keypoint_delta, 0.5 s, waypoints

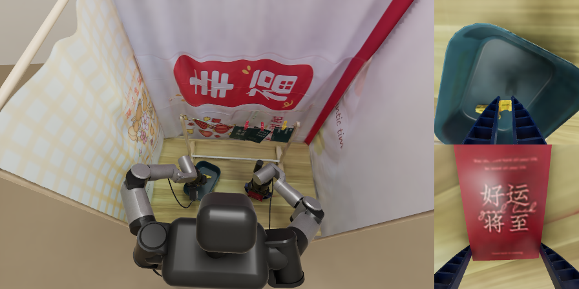R 215 1330 361, -4 100 -9, 92 0 -40, 92. L -124 1292 416, 11 99 3, -99 11 -2, 15. Camera 1359, -1 88 47, 100 1 0

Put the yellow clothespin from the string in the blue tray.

R500503499504501499496501502 L500511495515498498485501497
